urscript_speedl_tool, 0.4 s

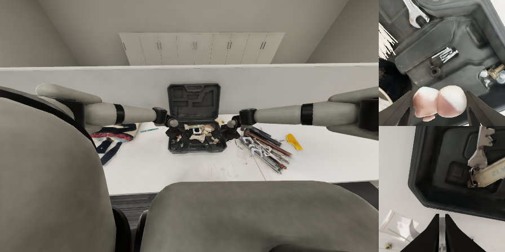R 226 517 394, 1 100 2, -28 -2 96, 6. L -69 524 420, 13 99 8, -55 15 -82, 51. Base. Camera 607, 0 71 71, 100 0 0

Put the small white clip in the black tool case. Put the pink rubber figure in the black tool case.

speedl(in_tool([0.087, 0.068, 0.007, 0.03, 0.01, 0.60]), a=5) # right
rq_move(255) # right
speedl(in_tool([0.057, 0.005, 0.040, 0.04, -0.06, 0.26]), a=5) # left
rq_move(230) # left
set_base([0.000, 0.000, 0.000])
